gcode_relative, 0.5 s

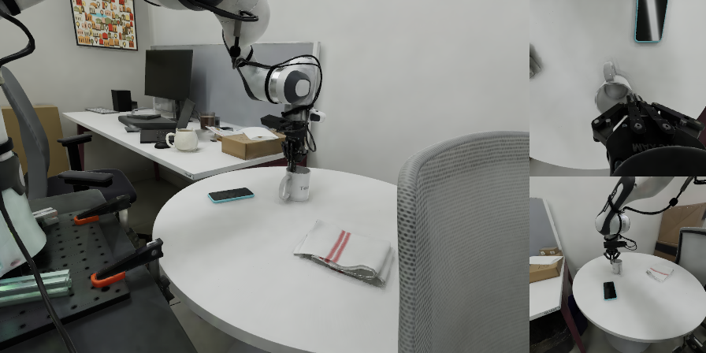R 735 140 86, -2 1 -100, 16 99 1, 6. Camera 86 -518 388, 59 73 -34, 79 -61 5

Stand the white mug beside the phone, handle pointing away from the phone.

G91 G1 X-0.8 Y0.3 Z14.9 A0.2 B0.0 C-0.3 S0.1
